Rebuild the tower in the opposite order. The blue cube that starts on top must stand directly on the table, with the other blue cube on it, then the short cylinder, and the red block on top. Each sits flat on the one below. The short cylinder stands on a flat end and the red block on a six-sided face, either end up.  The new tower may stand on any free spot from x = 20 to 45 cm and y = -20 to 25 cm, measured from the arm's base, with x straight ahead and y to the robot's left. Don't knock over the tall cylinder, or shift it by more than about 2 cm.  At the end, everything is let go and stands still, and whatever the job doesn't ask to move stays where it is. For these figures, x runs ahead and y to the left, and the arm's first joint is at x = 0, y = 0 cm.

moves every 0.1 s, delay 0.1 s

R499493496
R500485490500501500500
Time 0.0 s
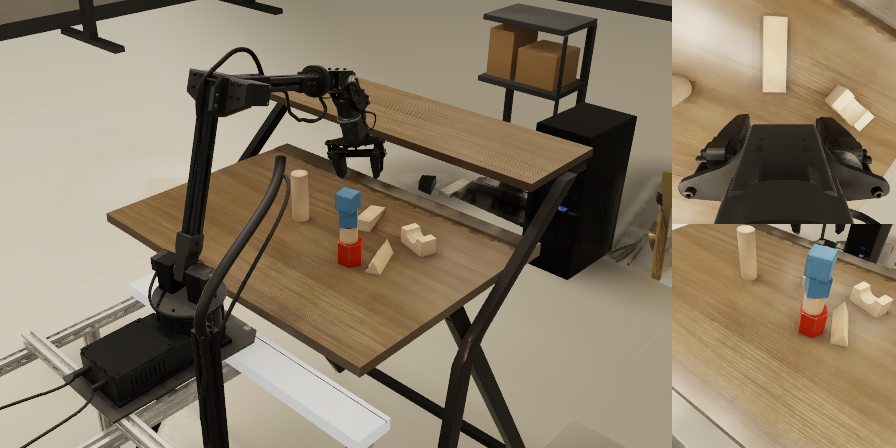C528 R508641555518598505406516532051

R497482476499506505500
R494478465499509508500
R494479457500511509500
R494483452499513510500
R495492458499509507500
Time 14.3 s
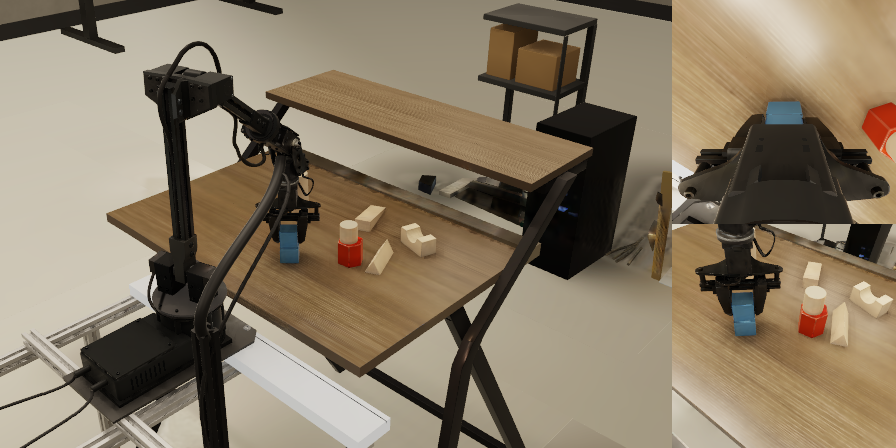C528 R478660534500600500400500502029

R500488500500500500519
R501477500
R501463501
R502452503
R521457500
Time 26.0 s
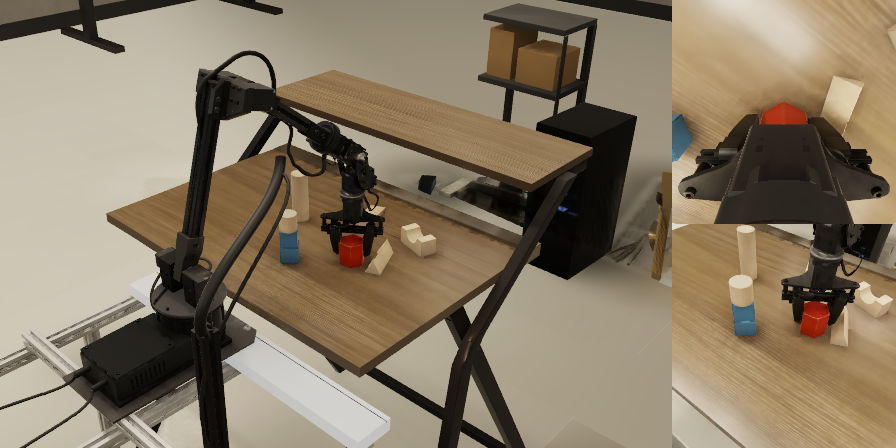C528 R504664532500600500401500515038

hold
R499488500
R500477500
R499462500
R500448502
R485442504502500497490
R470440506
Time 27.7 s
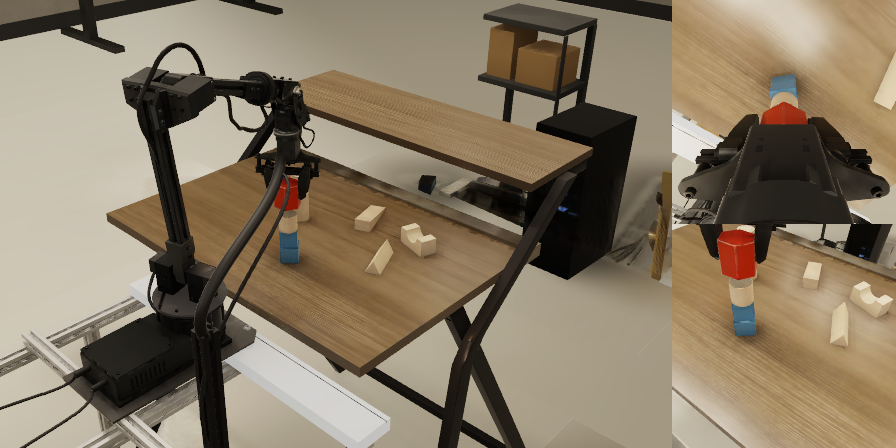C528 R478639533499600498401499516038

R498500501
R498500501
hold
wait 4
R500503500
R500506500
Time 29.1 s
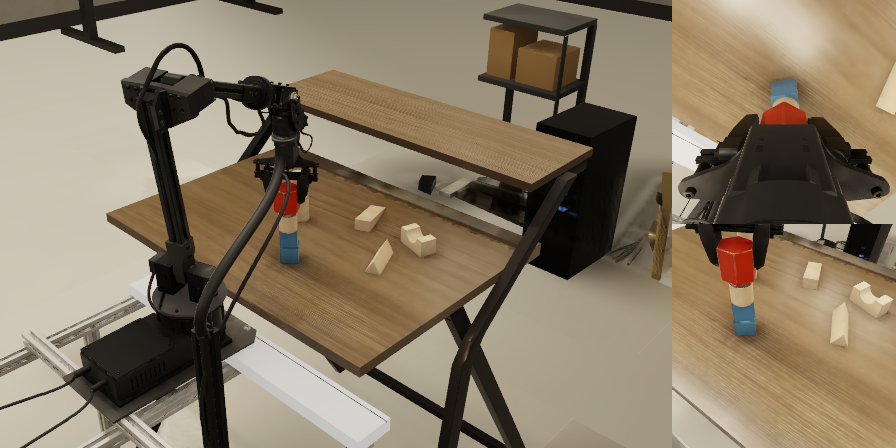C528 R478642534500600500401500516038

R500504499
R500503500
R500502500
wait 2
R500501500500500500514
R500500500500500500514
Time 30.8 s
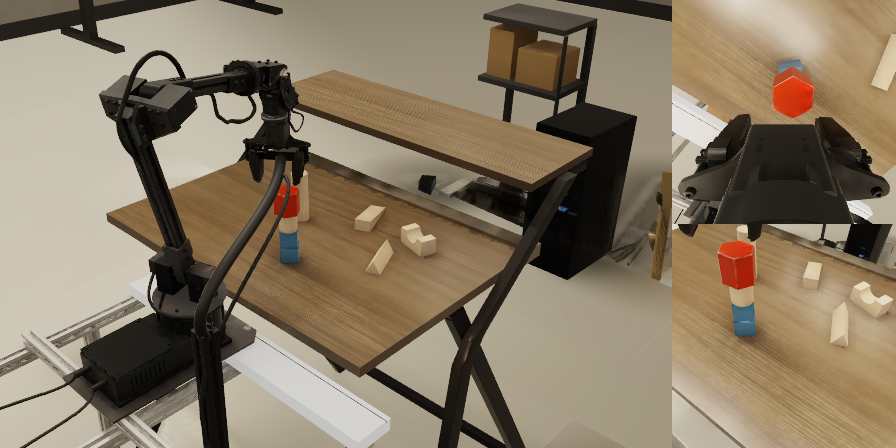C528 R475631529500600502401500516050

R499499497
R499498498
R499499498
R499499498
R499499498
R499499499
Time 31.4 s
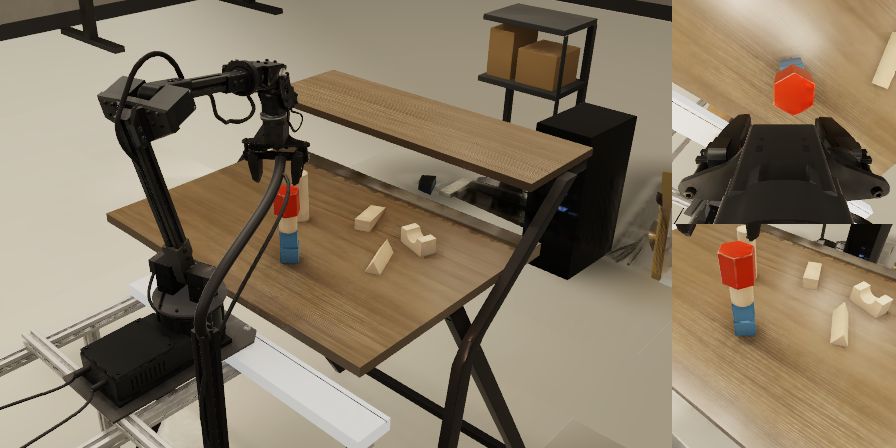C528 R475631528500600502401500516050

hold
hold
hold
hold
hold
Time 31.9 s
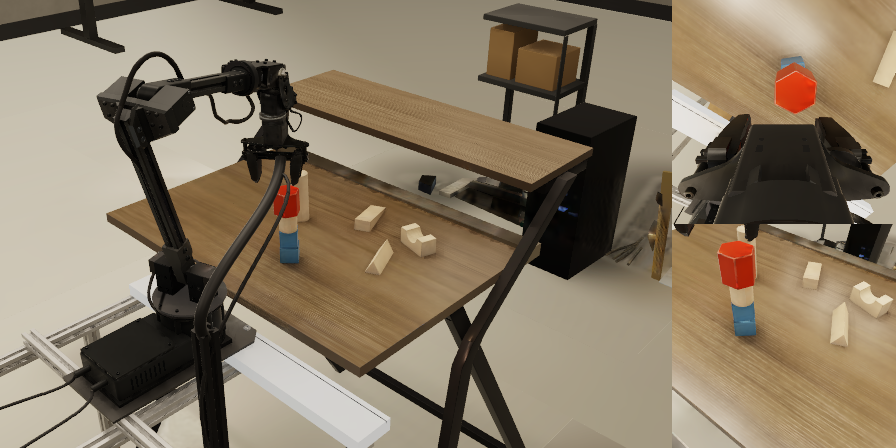C528 R474630528500600501401500516050

hold
hold
hold
hold
hold
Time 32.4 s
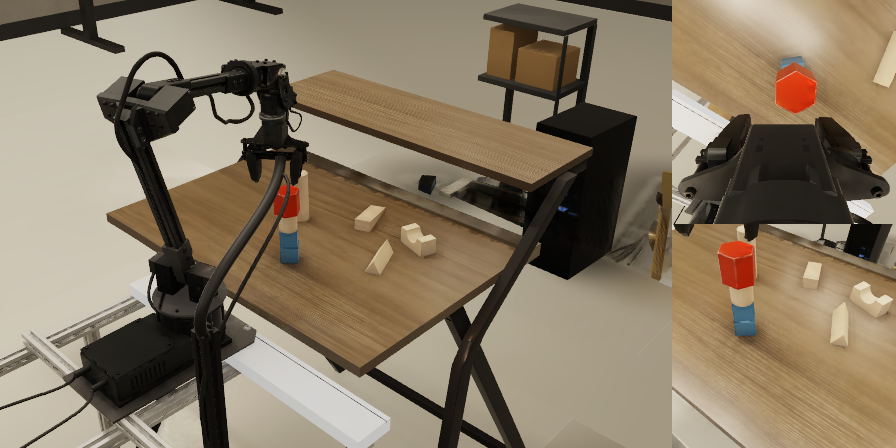C528 R474630528500600501401500516050

hold
hold
hold
hold
hold
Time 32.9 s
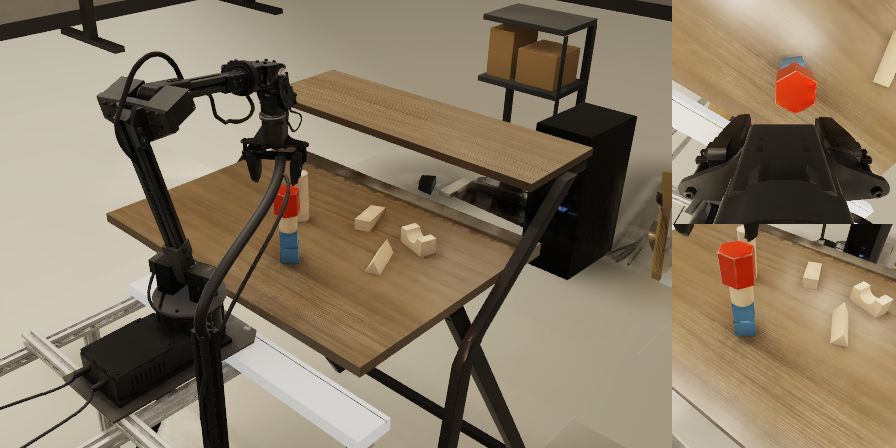C528 R474630528500600501401500516050

done
